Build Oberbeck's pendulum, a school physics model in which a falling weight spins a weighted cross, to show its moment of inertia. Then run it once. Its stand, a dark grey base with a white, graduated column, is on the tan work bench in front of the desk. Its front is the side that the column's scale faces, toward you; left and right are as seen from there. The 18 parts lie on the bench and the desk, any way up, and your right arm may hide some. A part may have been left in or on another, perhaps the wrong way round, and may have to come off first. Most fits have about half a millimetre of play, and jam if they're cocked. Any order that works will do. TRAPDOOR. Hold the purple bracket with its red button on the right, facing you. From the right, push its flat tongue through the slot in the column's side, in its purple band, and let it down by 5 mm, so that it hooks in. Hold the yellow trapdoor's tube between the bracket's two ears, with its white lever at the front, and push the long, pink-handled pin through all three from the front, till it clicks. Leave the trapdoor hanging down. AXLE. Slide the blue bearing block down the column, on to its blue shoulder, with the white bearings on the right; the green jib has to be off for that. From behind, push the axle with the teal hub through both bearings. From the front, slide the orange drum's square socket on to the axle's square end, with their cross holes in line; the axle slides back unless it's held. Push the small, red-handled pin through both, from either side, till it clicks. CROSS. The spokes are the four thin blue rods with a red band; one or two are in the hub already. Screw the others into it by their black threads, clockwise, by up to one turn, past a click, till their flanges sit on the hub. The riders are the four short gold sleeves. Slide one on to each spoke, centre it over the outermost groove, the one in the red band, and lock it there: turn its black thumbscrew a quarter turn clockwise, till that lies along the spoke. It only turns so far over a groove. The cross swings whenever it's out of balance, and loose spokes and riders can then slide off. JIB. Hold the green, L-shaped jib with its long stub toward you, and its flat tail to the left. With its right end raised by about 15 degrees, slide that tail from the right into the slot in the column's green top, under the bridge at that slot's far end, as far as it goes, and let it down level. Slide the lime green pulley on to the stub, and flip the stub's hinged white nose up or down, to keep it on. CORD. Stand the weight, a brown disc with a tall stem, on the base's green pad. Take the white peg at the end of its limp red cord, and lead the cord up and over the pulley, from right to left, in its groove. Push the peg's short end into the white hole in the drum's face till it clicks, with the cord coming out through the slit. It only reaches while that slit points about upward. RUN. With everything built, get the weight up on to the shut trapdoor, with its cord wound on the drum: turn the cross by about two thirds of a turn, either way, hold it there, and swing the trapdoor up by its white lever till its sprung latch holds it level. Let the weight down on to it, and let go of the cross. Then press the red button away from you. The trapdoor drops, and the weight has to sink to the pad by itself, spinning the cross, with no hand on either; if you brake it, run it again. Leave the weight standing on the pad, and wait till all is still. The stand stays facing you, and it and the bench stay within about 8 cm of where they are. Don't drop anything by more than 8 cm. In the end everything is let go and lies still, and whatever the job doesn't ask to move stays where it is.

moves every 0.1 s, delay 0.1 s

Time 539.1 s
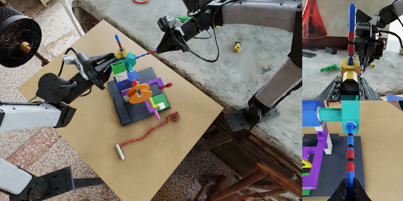C569 R501634346418547468464501593007 L470619332578482560559494420021

L495464497511499492490
L495464497511499492490
L495464497511499492490
L495464497511499492490
L495464497511499492490
L495464497511499492490
L495464497511500492490
L498476497507500495490
L500487497504501498490
L503499497500502501490
L505510497497502503490
L505509497497502503490
L504506497498502502490
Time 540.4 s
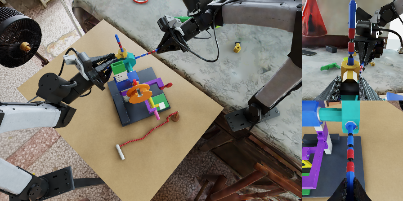C569 R501634346418547468464501593007 L470620332578483560560494420021

L504505497498502501490
L504505497498503501490
L504505497498502501490
L504505497498502501490
L504505497498503501490
L504505497498502501490
L504505497498502501490
L504505497498502501490
L504505497498502501490
L504505497498502501490
L504505497498503501490
L504505497498503501490
L504505497498503501490
L504505497498502501490
L504505497498503501490
L504505497498503501490
L500499498500501500490
L497493499502500499490
L498494499505500496490
L498496499508499492490
L498496499507499492490
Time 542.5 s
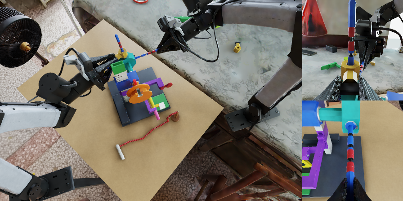C569 R501634346418547468464501593007 L470621332578482560560495420021

L498495499506499493490
L499495499503500495490
L499495499502500495490
L499494499503500495490
